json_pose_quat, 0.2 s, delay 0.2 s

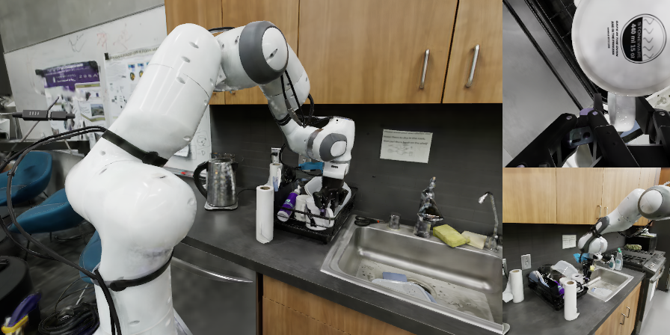R 672 59 124, 2 12 -99, 94 -33 -2, 37. Camera -100 -397 516, 65 72 -25, 74 -67 -1
{"arm": {"position": [0.672, 0.059, 0.124], "rotation": [0.043, -0.814, -0.578, -0.043], "gripper": 0.037}}

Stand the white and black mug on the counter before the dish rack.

{"arm": {"position": [0.676, 0.064, 0.121], "rotation": [0.044, -0.815, -0.575, -0.061], "gripper": 0.036}}
